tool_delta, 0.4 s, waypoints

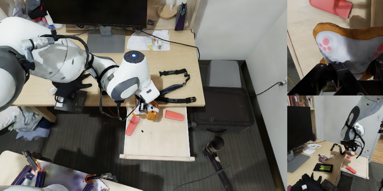R 14 827 354, 13 99 -11, 14 9 99, 42. Camera 928, 0 89 45, 100 0 0

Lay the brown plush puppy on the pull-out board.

R459451571510484561461
